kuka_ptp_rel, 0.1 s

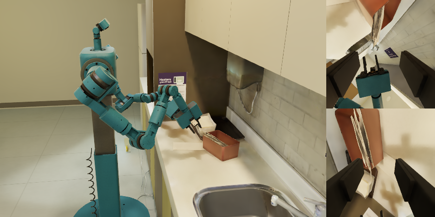R joints 134 -95 58 102 14 -109 -63, 536 -234 185, 49 21 -84, -83 -19 -53, 43. L joints 58 90 -34 -88 -22 28 -144, 518 -46 190, 53 -82 -22, 71 28 64, 54. Camera 125 -1769 884, 13 93 -34, 99 -14 0

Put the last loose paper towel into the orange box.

R: PTP_REL {A1 0.15, A2 -0.72, A3 -0.26, A4 -0.36, A5 -0.20, A6 -1.14, A7 0.92}
R: GRIP(50.6)
L: PTP_REL {A1 0.37, A2 -0.61, A3 -0.03, A4 -0.75, A5 -0.03, A6 0.05, A7 0.01}
L: GRIP(53.7)
